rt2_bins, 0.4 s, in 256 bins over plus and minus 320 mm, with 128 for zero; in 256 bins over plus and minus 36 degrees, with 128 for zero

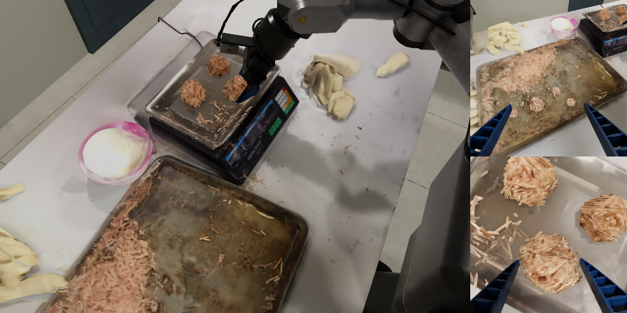R 560 -206 120, 38 18 -91, 43 -90 0, 85. L 243 414 269, 75 -31 -58, -37 -93 1, 101. Camera 288 341 770, 24 -46 -86, -87 -48 2

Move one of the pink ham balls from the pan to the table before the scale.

0 128 128 128 128 128 128 61 128 128 128 128 128 128 0
